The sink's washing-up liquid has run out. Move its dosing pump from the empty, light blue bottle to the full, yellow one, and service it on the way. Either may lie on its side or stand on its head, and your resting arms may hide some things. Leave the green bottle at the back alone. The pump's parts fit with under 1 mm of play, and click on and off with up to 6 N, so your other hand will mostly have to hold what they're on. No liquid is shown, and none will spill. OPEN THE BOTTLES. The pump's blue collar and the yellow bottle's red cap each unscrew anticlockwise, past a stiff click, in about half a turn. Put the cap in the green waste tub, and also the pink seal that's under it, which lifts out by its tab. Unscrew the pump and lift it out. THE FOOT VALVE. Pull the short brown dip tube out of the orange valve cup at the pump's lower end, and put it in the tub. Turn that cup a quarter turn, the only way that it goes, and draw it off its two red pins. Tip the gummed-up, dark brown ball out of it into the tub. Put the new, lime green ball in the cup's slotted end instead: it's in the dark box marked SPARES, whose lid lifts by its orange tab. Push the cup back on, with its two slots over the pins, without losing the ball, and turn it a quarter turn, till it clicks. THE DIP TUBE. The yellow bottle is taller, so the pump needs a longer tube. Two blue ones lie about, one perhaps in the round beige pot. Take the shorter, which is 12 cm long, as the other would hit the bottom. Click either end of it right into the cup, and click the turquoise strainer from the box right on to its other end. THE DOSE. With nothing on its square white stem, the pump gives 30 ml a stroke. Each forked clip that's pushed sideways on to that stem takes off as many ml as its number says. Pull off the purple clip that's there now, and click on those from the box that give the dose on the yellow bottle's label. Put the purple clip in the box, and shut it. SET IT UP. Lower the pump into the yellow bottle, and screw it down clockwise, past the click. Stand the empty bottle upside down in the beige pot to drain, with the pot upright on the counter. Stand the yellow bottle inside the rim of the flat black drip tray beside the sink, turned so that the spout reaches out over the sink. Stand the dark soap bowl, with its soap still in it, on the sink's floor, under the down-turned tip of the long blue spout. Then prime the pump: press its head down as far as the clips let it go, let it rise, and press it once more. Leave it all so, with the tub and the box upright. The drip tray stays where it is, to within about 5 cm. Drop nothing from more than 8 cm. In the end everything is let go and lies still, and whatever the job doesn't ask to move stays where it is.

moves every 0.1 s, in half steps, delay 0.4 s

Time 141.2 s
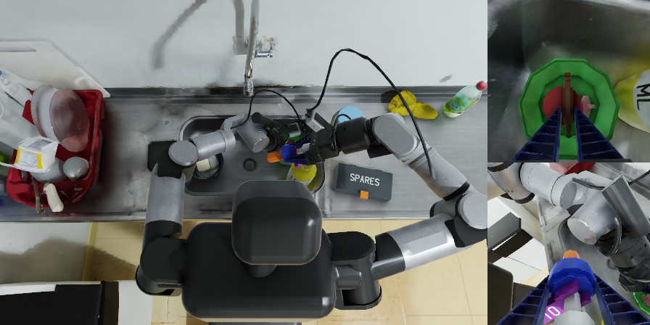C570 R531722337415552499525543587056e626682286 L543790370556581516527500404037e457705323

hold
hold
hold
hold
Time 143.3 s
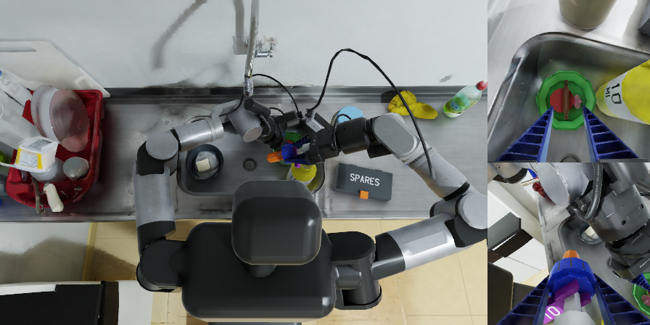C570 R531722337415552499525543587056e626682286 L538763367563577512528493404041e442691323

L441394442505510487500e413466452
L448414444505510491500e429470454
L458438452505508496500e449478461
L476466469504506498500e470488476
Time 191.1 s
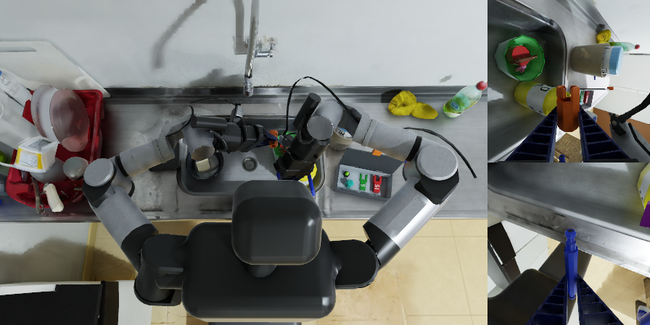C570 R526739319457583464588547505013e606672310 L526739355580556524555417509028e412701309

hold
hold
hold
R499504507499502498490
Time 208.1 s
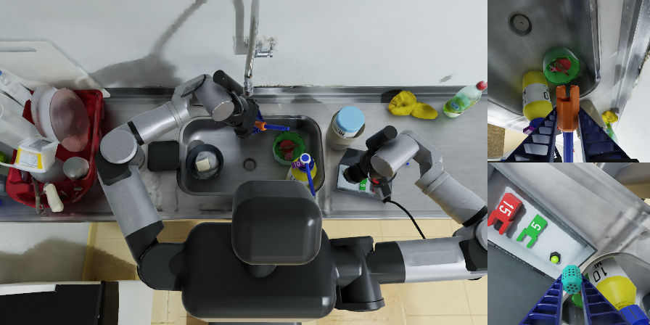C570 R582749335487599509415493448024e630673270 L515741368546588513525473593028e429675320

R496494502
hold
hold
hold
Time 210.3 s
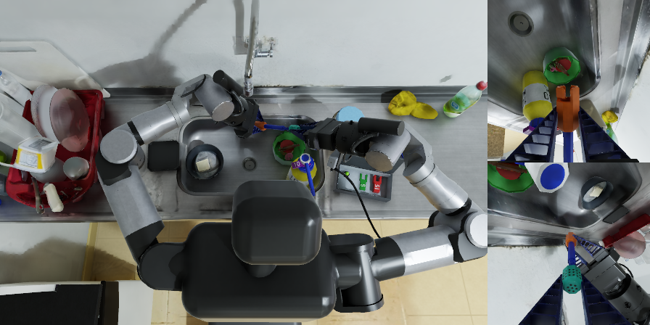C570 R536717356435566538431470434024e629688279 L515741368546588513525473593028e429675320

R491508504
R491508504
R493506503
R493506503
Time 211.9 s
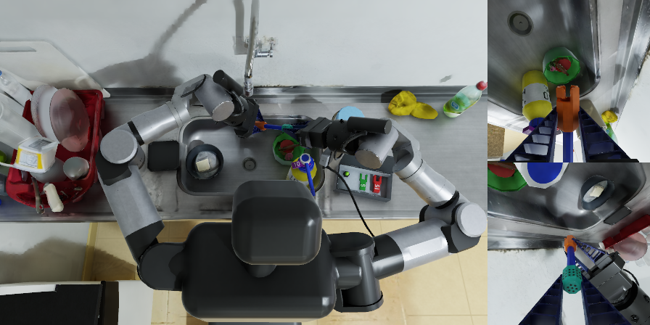C570 R532721358434566537432469434024e627692284 L515741368546588513525473593028e429675320

R494506500
R494506500
R496508500 L504496498
R497508499 L504496498
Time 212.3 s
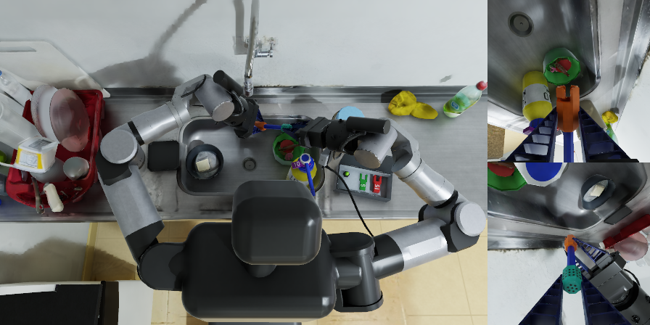C570 R531721359434566537432469434024e626693285 L515741369545588513525473593028e429675320

R499506498 L506496498
R499506498 L506496498
R499506498 L506496498
R499506498 L506496498
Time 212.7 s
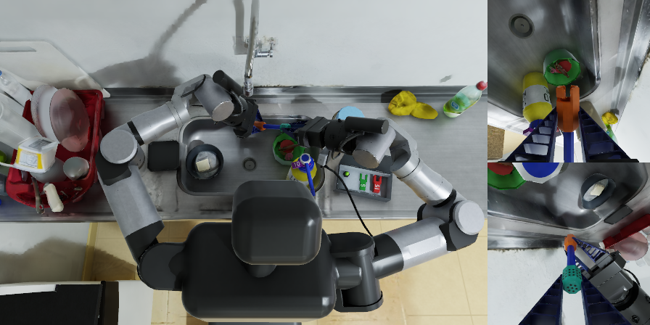C570 R531722359434565537432470433024e626693285 L514742369545588514525473593028e429675320

R499506498 L506496498
R499506498 L506496498
R499506498 L506496498
R499506498 L506496498
R499506498 L506496498
R499506498 L506496498
R499506498 L506496498
R499506498 L506496498
R499506498498500501514 L506496498
R499506498498500501505 L506496498
R499506498 L504498498
L490508502
L492508501
L494504502
L496502502
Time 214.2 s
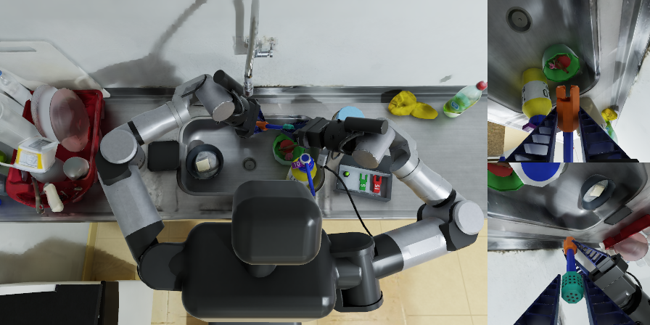C570 R531722359434566537432469434029e626693285 L516740368547587513525473593028e429675320

hold
hold
hold
hold
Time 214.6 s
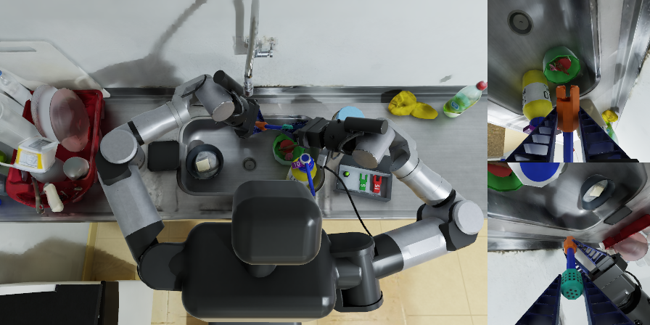C570 R531722359434566537432469434029e626693285 L515741368546588513525473593028e429675320

R513488495e506488489
R534466483e517468467
R539458484e519462462
R520478491e509480479
R505496496
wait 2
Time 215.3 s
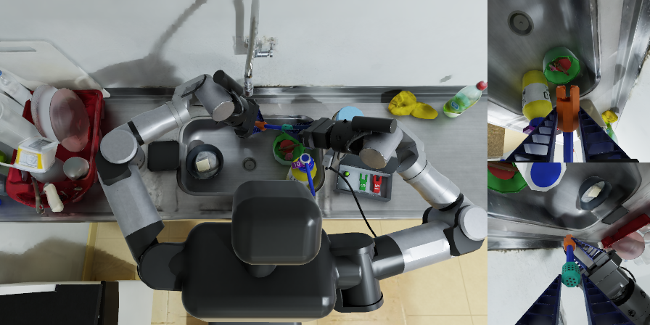C570 R535717356434565536432468434029e628690282 L515741368546588513525473593028e429675320

hold
hold
hold
hold
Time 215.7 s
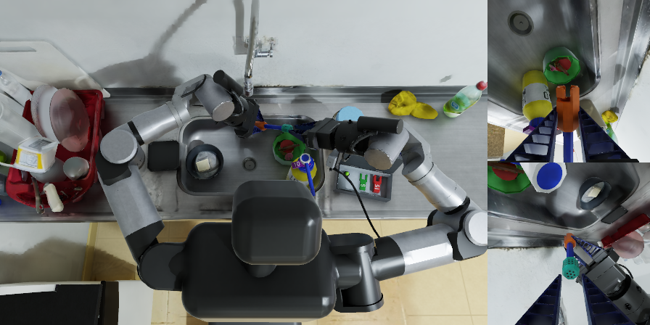C570 R536717356434566537432469434029e629687280 L515741368546588513525473593028e429675320

hold
R503506497503496492500e499490503
R511522485507486475500e498472505
R528540469511474454500e497450508
R554550462515466437500e495432504
R580546464514464431500e493426494
R599534467511466433500e493428483
R603520472508472440500e494438474
R590510477505482455500e497456473
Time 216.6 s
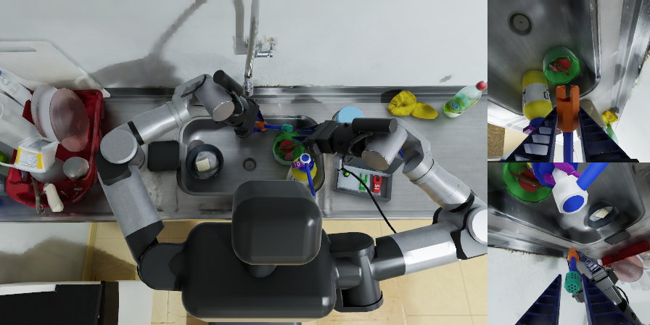C570 R542724350451581533439495421029e628679279 L515741368546588513525473593028e429675320

R558504484504490472500e499476481
R523502493500496489500e499490492
R504500498
hold
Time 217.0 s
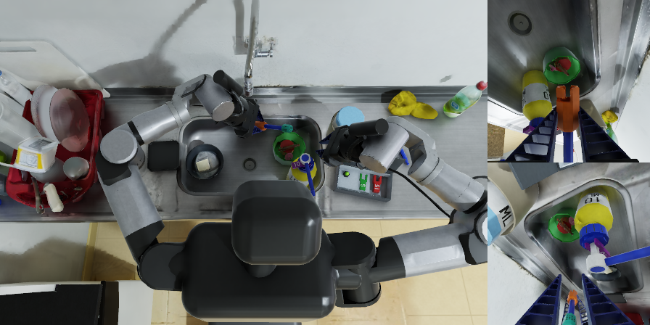C570 R563729344482593532460523411029e627667277 L515741368546588513525473593028e429675320

hold
hold
R501508497499498498500e501500502
R507522497497492493500e499504509
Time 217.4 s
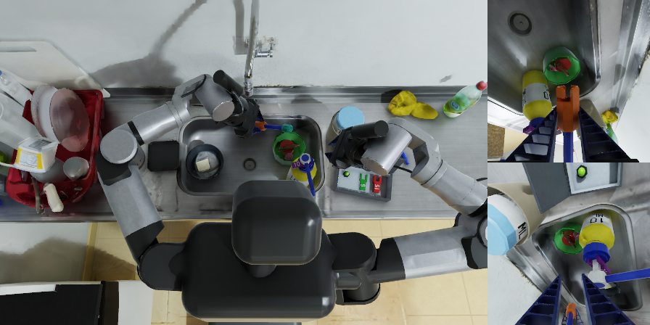C570 R566729344486594532463525411029e627665275 L515741368546588513525473593028e429675320

R515542494494484485500e498512520
R521558489490478480500e495516530
R528570484487474475500e491516536
R536576483485468469500e487514542
R542576480483464466500e484512546
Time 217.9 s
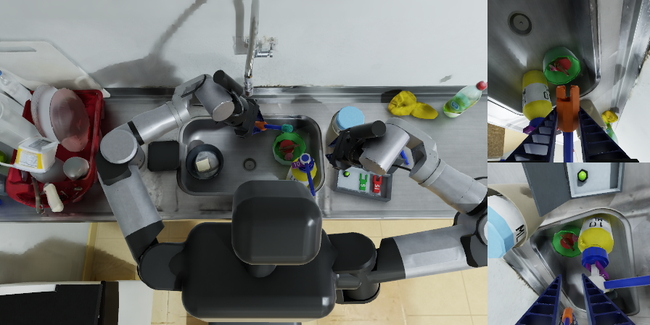C570 R567734343490595529470525408029e626666277 L515741368546588513525473593028e429675320

R548568480483464464500e481510547
R552558480482464462500e479506543
R555548486485466463500e478500540
R550534490487470469500e481498532
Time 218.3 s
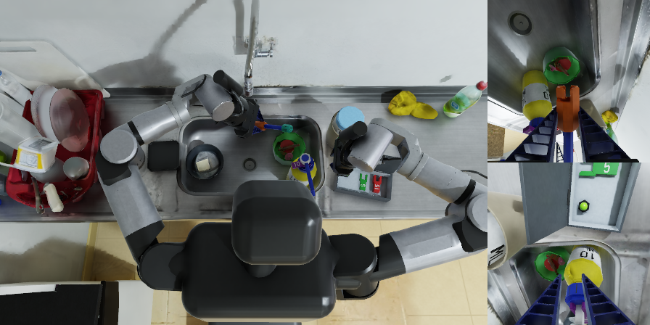C570 R575749340505598519497519402029e624669285 L515741368546588513525473593028e429675320

R540522492490478476500e485496521
R524512496494488485500e490498513
R511504500498496494500e496498506
hold
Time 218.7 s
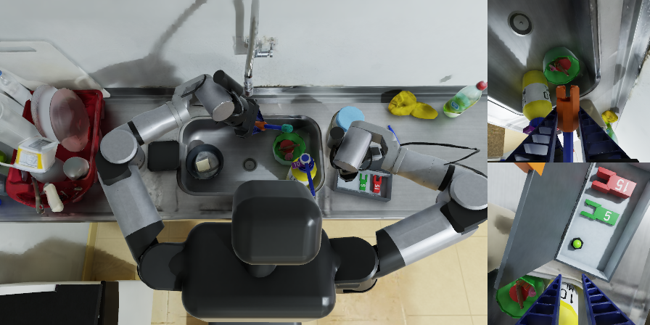C570 R586760336529595511527503404029e620670293 L515741368546588513525473593028e429675320

hold
hold
hold
R508518503e501506502
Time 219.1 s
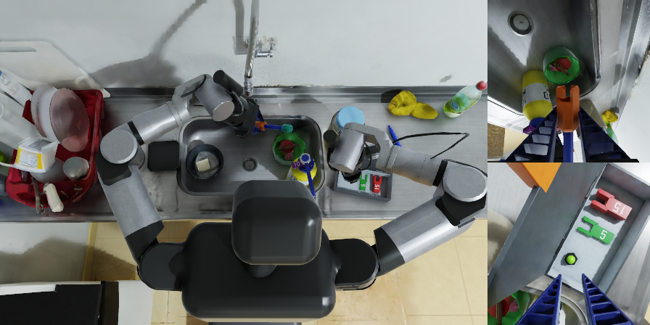C570 R588761336532594511531500405029e619669295 L515741368546588513525473593028e429675320

R520554507e503520503
R526566500e504526505
R515538494e502514504
R504510500
R500500504
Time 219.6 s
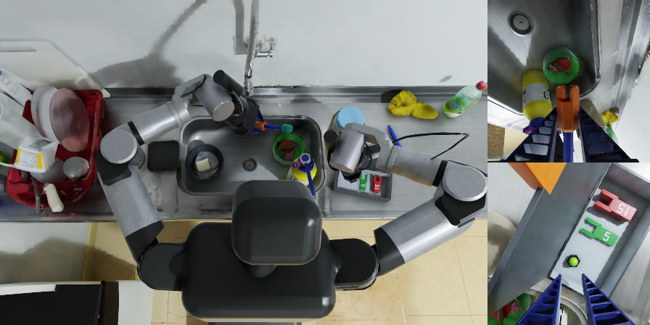C570 R590765338532594512531502405029e619670295 L515741368546588513525473593028e429675320

R500500504
R500500504
R500500504
R500500504
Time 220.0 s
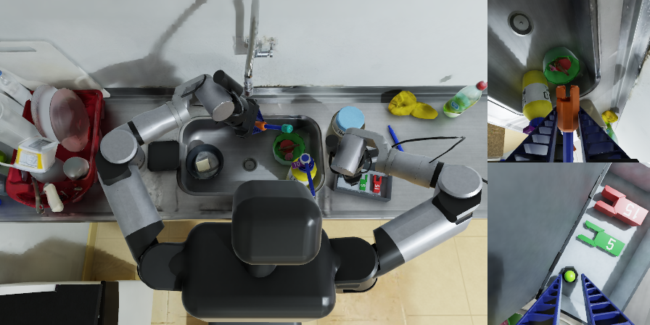C570 R592770336532594510531500405026e619673296 L515741368546588513525473593028e429675320

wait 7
R500500504502500499494
R500500504502500499494
R501500502500500500487
R500500500500500500487
R500500500500500500494
R500500500500500500494
R500500500500500500494
R500500500500500500504
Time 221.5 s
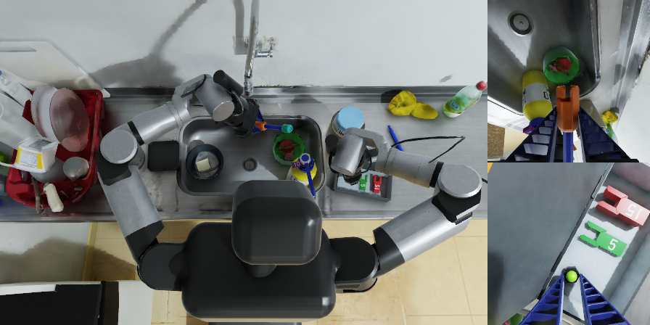C570 R592770337532594511531500405023e619673296 L515741368546588513525473593028e429675320

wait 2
R500500500500500500514
hold
R501500502500500500496
R497500503501498502492
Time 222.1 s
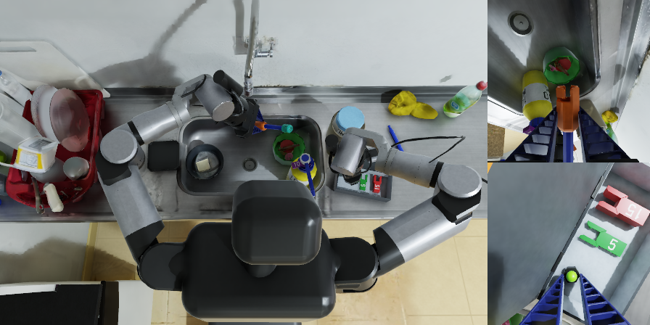C570 R592770337532594511531500405023e619673296 L515741368546588513525473593028e429675320

R497500503
R500498500
hold
hold
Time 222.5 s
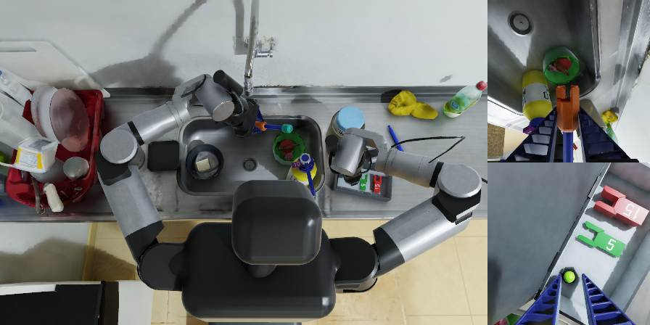C570 R592770337532594510531500405025e619673296 L515741368546588513525473593028e429675320

R500498500
R500494500
R500496500
hold
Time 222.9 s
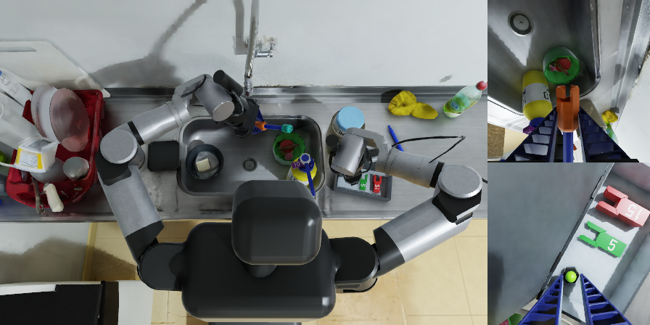C570 R592770337532594511531500405025e619672296 L515741368546588513525473593028e429675320

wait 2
R499500498500500500494
R499500498500500500494
R500500500500500500487
R500500500500502500489
R502500499499502498491
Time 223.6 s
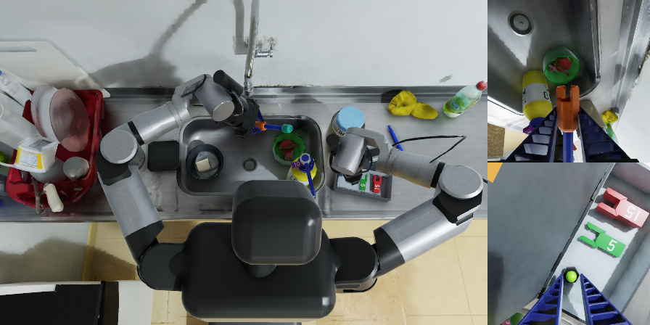C570 R592769337532594511531500405023e619672295 L515741368546588513525473593028e429675320

R502500499499500498492
R500502500500500500495
R499502498500500500495
R502500499500500500504
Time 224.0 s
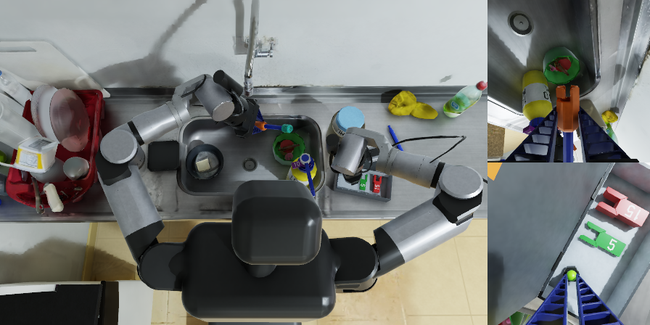C570 R592769337532594511531500405013e619672295 L515741368546588513525473593028e429675320

hold
hold
hold
L500502504503500501490e500500500
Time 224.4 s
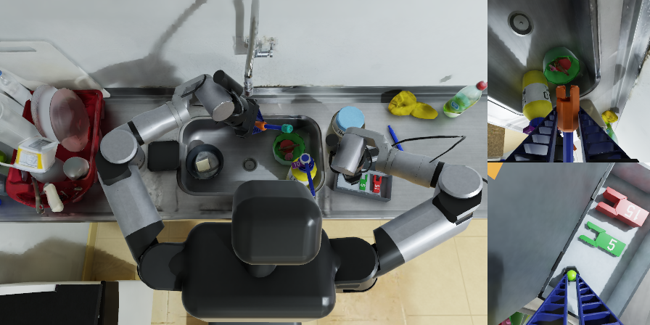C570 R592769337532594511531500405013e619672296 L515741368546588513525473593028e429675320

L500504515506502500490e500502500
L502504530514504498490e498506501
L501506545523506497490e496510500
L502506556529510497490e494514500
L500506567536512498490e493516499
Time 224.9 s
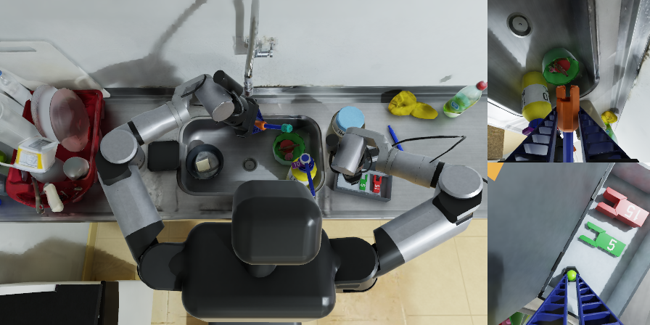C570 R592769337532594511531500405013e619672296 L515741370546588515526471592028e429676320

L499504574542514497490e491518499
L499500574547516498490e490520498
L495496576552520500490e488522498
L497490571558524504490e488524498
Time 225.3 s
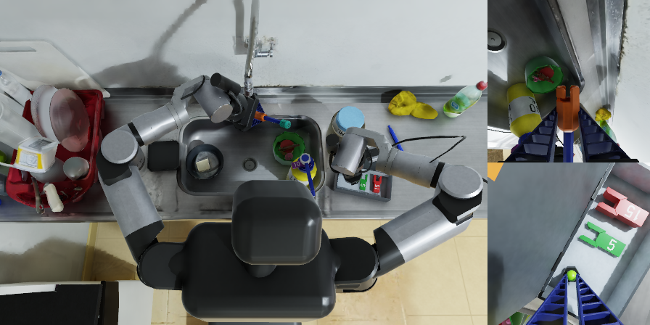C570 R592769337532594511531500405013e619672295 L515742382549582531531451581028e428678320

L500486563561526505490e488526496
L506482550561530507490e488526496
L507480536565532510490e487528495
L511478517567534511490e487528495
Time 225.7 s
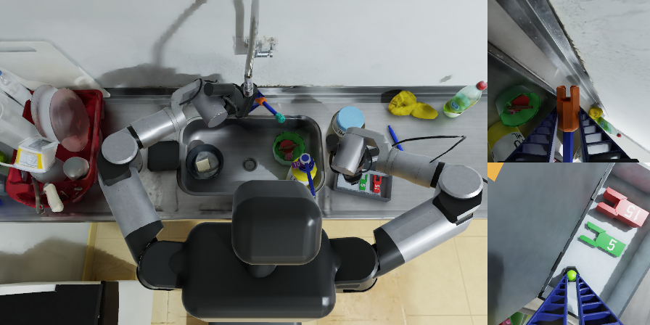C570 R592769337532594511531500405013e619672295 L515740399555565553542424550028e426682320

L516482498566538512490e486528493
L522486475566542513490e488528492
L522490458566542513490e485532491
L523500436564544512490e485532489
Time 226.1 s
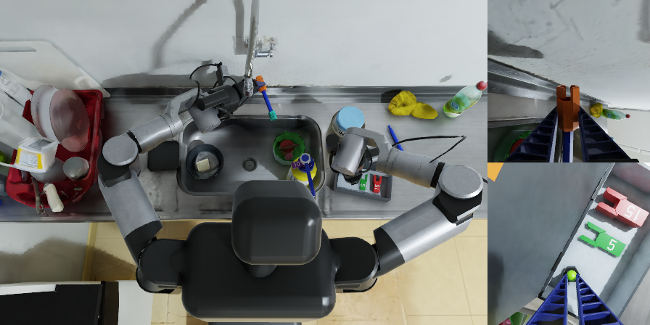C570 R592769337532594511531500405013e619672295 L517735407566539564554416496028e424688319

L521504422560544509490e487528490
L518514408558544508490e487526490
L512522395553546508490e486526488
L507528387551546507490e488524488
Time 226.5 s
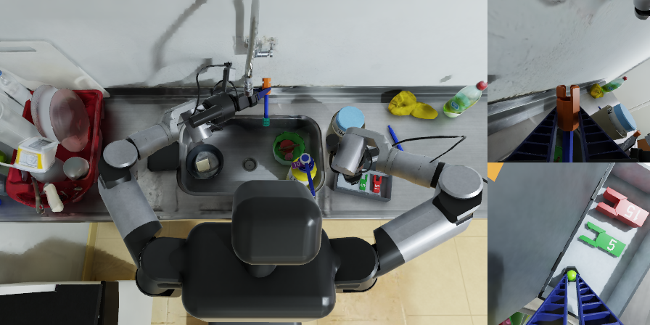C570 R592769337532594511531500405013e619672295 L522732398583516553550439439028e421694317

L500530385547544504490e489522489
L493532386540542503490e489520489
L486534389535540501490e491518489
L483532397530536498490e492516490
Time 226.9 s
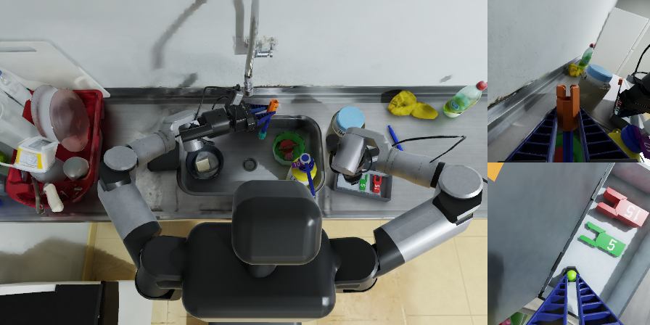C570 R592769337532594511531500405013e619672295 L526735376597504525526475407028e418699315

L480530406523532499490e492514492
L479524420519528499490e494512492
L481520434514522496490e496510495
L485514454509516496490e498508496
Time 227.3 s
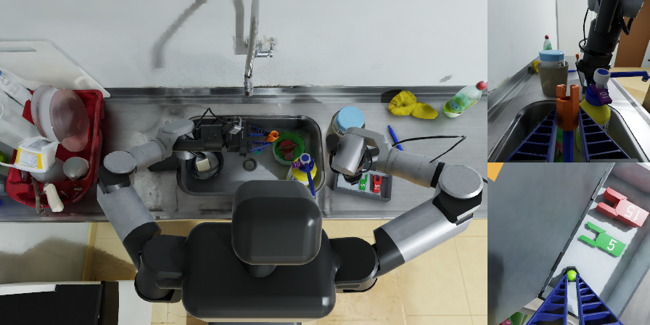C570 R592769337532594511531500405013e619672295 L524742352600502496496503400028e416702313

L491510473506510500490e499504498
L498502490e499502498
hold
hold
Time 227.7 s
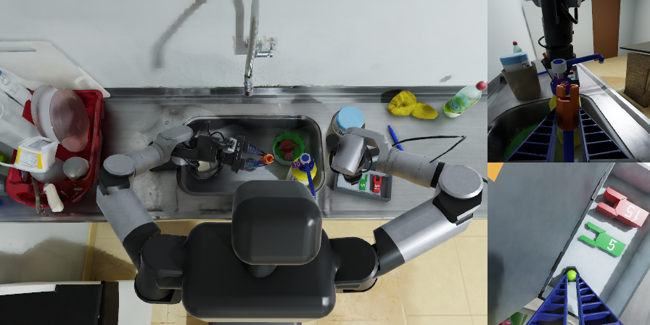C570 R592769337532594511531500405013e619672295 L520746338598502479479514403028e415704311

hold
hold
R500480500e500492496
R500442500e505476485
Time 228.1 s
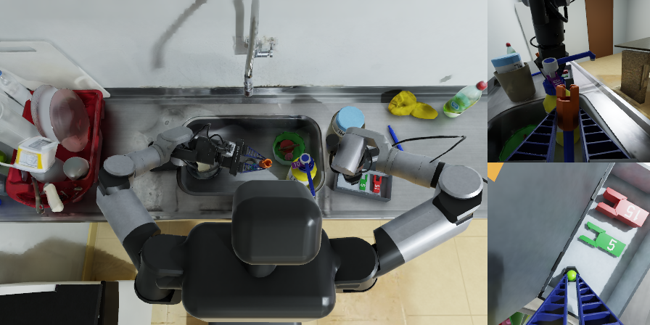C570 R592769337532594511531500405013e620671295 L519747337598502478478516404028e415705311

R490430506e504472483
R486458512505498502500e501484493
R489488509
R490498506
R490498506
R490498506
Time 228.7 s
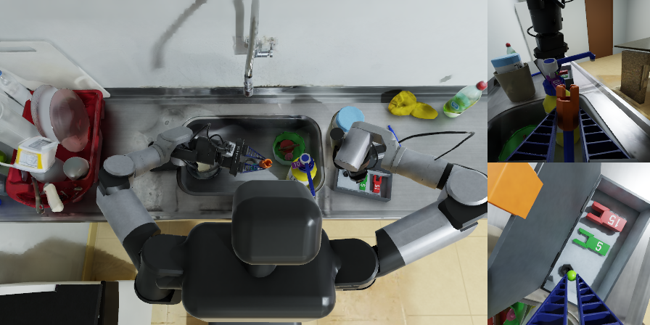C570 R594760336534594510530499405013e620669293 L519747337597502478478516404028e415705311

R490498506
R492496508
R493498505
R496500502
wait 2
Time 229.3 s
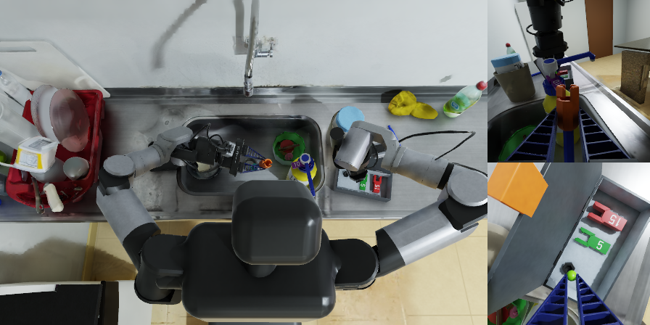C570 R593759337533594510530500405013e620668293 L519746337597502478478516404028e415705311

hold
R492494501501494502500e500498500
R476478506500482504500e497492499
R456456508500468504500e495484498
R438438508500454506500e493478499
R425426503502440506500e493472494
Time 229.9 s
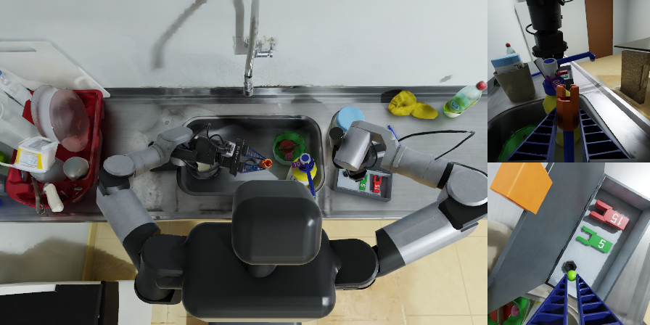C570 R592759337532594511532500405013e620668293 L519746337597502478478516404028e415705311

R425418497503434503500e492470492
R427418487504430498500e492468490
R436422481506430498500e493470488
R445430477507436495500e496474486
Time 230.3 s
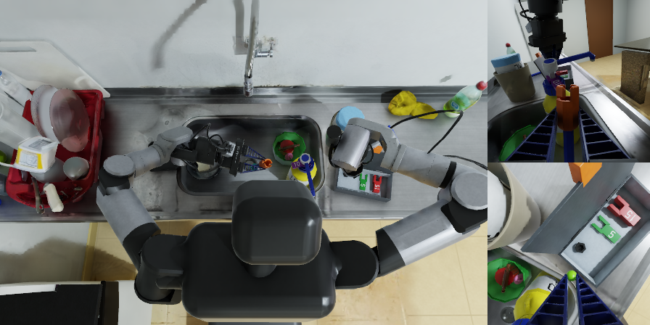C570 R580748338523595520561502421013e619664292 L519746337597502478478516404028e415705311

R458442478508446492500e495478489
R470458480506458493500e496482491
R484476487504476494500e497490493
R496490495501490497500e499496498
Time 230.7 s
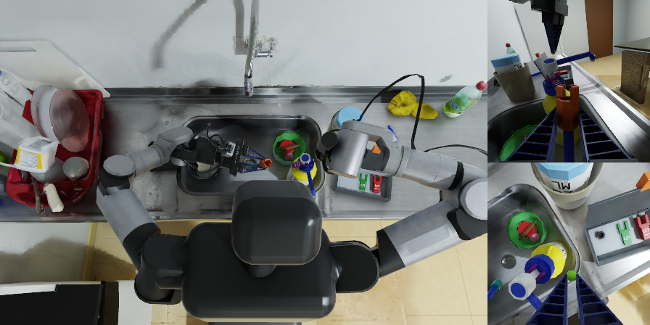C570 R566732334511594531592502461013e618658290 L519746337597502478478516404028e415705311

hold
hold
hold
hold
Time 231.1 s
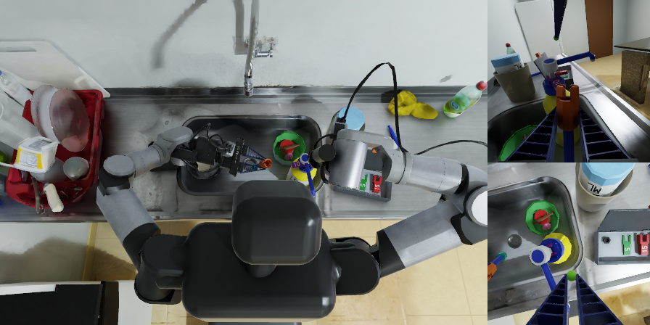C570 R561726331508593536598499481013e617655289 L519746337597502478478516404028e415705311

R494504500500494500500e499502503
R473510507500476500500e494504516
R446518510499454498500e483508533
R421524509499438498500e477514544
R405526505501428502500e473520550
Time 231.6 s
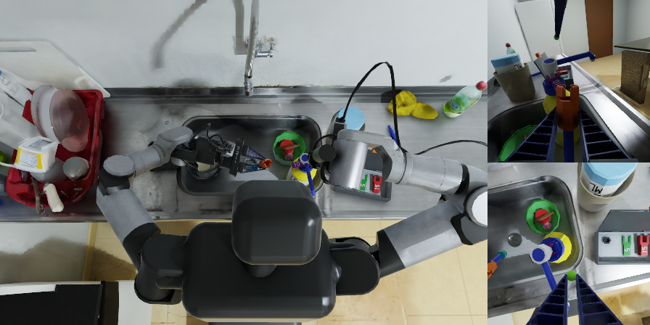C570 R561726331507593536598499483013e616656290 L519746337597502478478516404028e415705311

R395528498503424503500e473524550
R397526491504426505500e471526549
R404522484504434505500e474528541
R424514484505450507500e479524533
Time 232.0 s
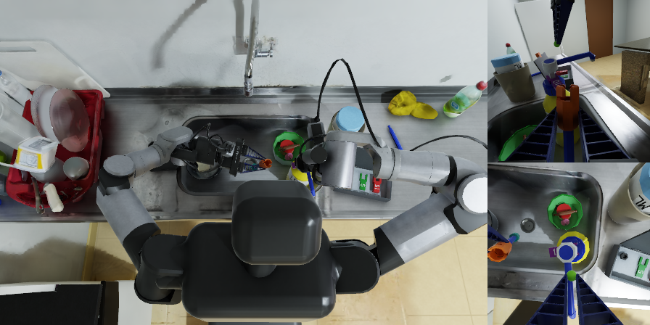C570 R543731333489593536594499533013e612659298 L519746337597502478478516404028e415705311

R452508490502470506500e488516518
R482504494501488502500e495508509
R496500500
hold
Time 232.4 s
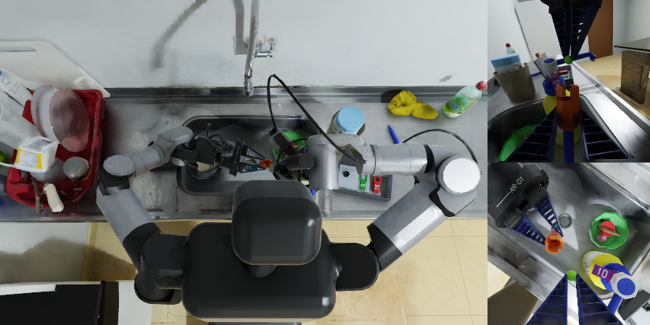C570 R527735331472591531574500568013e608663305 L519746337597502478478516404028e415705311

hold
hold
R495502504
R490504508
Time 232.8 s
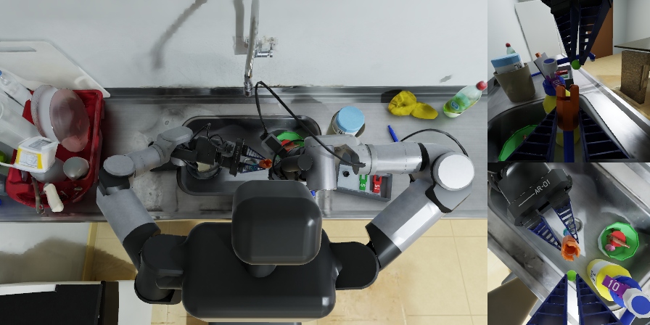C570 R525735330470590530570500571013e607664306 L519746337597502478478516404028e415705311

R490506508
R494506507
R495506509
R495506509
R496504506
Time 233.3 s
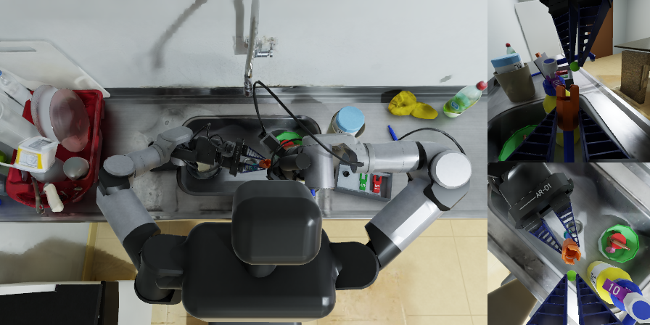C570 R523735332469590530570500572013e606665308 L519746337597502478478516404028e415705311

R497504503
R497504503
R498504505
R498504505
